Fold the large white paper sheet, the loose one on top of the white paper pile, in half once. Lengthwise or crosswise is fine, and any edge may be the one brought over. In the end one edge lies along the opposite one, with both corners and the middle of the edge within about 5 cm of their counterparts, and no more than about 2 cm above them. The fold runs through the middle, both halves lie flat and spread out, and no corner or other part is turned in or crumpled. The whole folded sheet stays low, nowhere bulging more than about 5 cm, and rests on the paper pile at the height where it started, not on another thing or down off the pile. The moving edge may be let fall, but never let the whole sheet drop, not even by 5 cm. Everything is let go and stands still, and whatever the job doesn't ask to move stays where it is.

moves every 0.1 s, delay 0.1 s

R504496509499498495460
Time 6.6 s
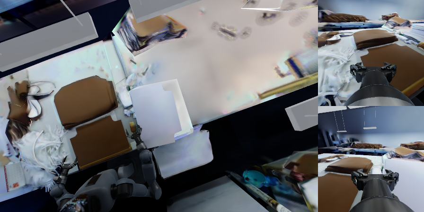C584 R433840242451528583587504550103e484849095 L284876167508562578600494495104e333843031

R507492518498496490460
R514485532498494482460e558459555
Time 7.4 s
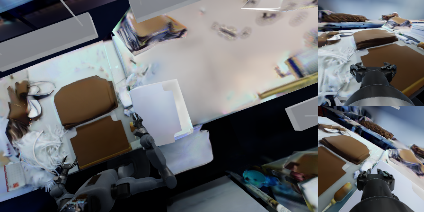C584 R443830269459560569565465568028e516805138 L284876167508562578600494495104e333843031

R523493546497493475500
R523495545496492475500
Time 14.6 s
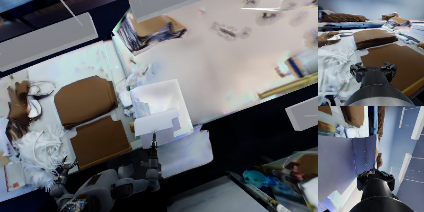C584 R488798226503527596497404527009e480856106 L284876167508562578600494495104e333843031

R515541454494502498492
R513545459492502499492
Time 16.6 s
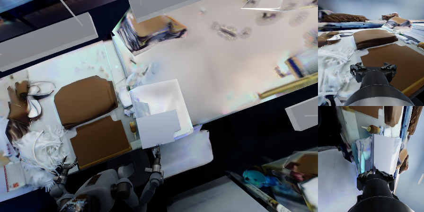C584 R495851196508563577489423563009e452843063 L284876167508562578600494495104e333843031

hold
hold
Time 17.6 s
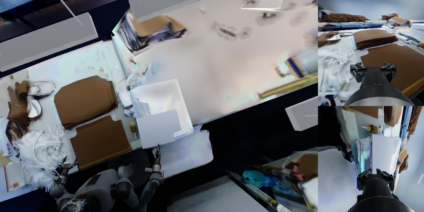C584 R495851197508562578489423563024e452844063 L284876167508562578600494495104e333843031

hold
hold
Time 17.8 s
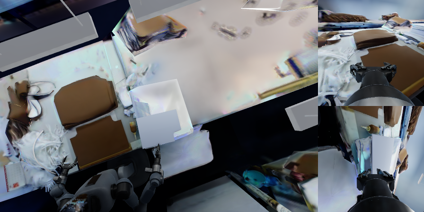C584 R495851197508562578489423563026e452844063 L284876167508562578600494495104e333843031

hold
R502489487
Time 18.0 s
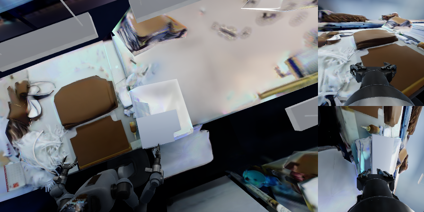C584 R495851197508562578489423563026e452843063 L284876167508562578600494495104e333843031

R505478475
R509474469
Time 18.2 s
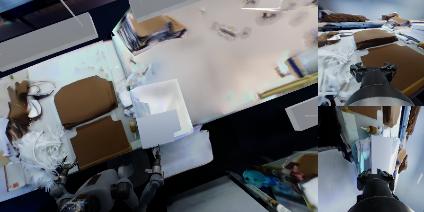C584 R495848194507562578490422562026e452841061 L284876167508562578600494495104e333843031

R509474469e492470477
R506486481e494480485
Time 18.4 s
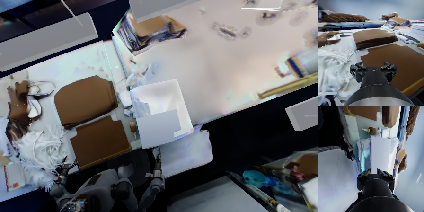C584 R497842188507562578490422562026e450836057 L284876167508562578600494495104e333843031

R504497493
hold
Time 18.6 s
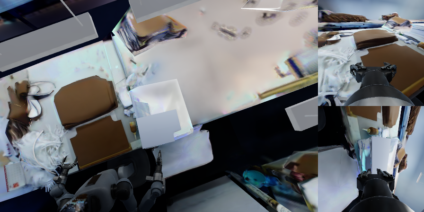C584 R498840185508562578490423563026e450832054 L284876167508562578600494495104e333843031

hold
hold
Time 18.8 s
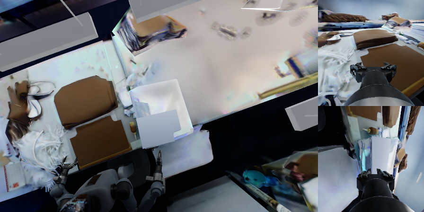C584 R498840185508562578490423563026e450832054 L284876167508562578600494495104e333843031

hold
hold
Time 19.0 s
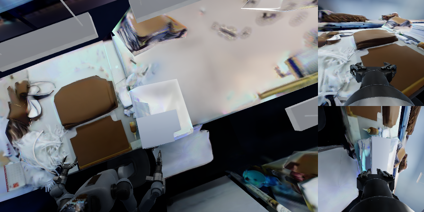C584 R498840185508562578489423563026e450832054 L284876167508562578600494495104e333843031

hold
hold
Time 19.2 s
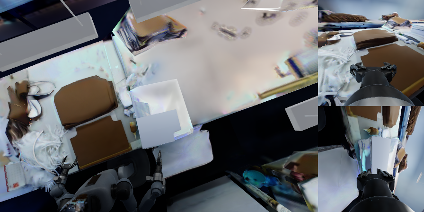C584 R498840184508562578489423563026e450832054 L284876167508562578600494495104e333843031

hold
hold
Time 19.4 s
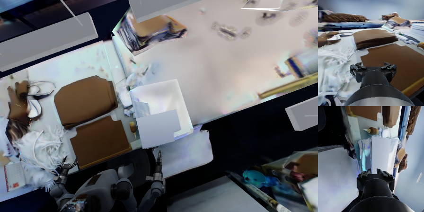C584 R498840184508562578489423563026e450832054 L284876167508562578600494495104e333843031

hold
hold
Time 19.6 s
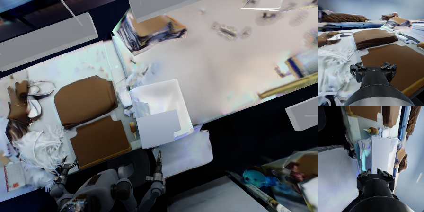C584 R498840184508562578489423563026e450832054 L284876167508562578600494495104e333843031

hold
hold
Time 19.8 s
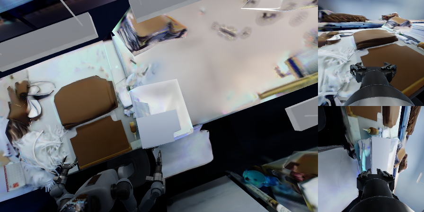C584 R498840184508562578489423563026e450832054 L284876167508562578600494495104e333843031

done
